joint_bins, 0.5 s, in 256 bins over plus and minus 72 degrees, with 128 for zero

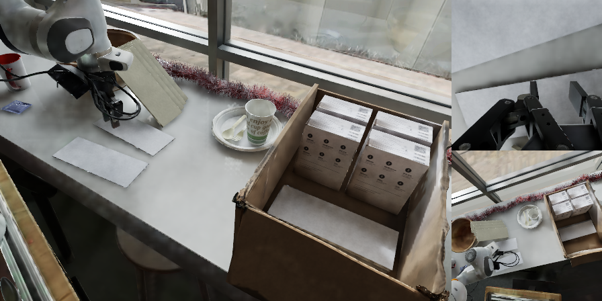R joints 32 17 -6 -149 3 166 20, 385 181 71, -3 -1 -100, -6 100 0, 40. Camera 134 -542 603, 52 53 -68, 73 -69 2

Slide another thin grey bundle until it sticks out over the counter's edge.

161 133 121 116 126 144 134 115
